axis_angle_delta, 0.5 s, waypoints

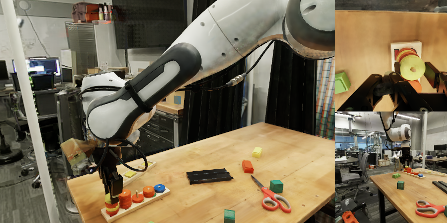R 638 188 62, 2 -2 -100, 98 -18 2, 36. Camera 123 459 447, 70 -67 -25, -70 -71 -2

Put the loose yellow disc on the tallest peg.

position: 0.6 0.6 -0.4; rotation: 0.64 0.72 0.26 1.7; gripper: 0.0
